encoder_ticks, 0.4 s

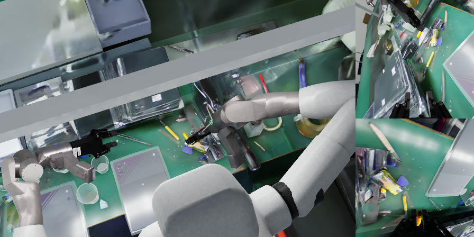R joints -67 111 41 -124 -48 -28 25, 330 -159 106, 23 42 -88, -21 90 38, 10. L joints -31 37 31 -82 -3 -45 -69, 426 63 169, -2 -91 -41, -53 36 -77, 29. Camera -58 94 1329, 36 -19 -92, -47 -88 0
1286,3312,2519,632,1499,1733,2332,10,1694,2471,2400,1116,2010,1533,1263,29

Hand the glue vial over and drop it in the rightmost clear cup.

1246,3398,2584,766,1356,1694,1983,0,1538,2371,2525,1146,2090,1396,1238,29
